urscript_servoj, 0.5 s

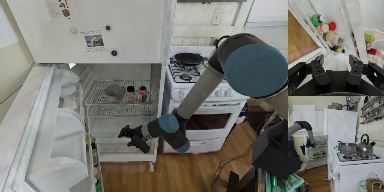R joints -160 -33 103 -207 -92 -88, 651 374 -65, 70 22 -68, 64 21 74, 59. Camera 316 696 553, 45 -67 -59, -83 -56 0
servoj([-2.7876, -0.5770, 1.8001, -3.6212, -1.6044, -1.5394])
rq_move(78)

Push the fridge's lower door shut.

servoj([-2.6133, -0.5258, 1.5664, -3.3999, -1.4517, -1.6851])
rq_move(59)
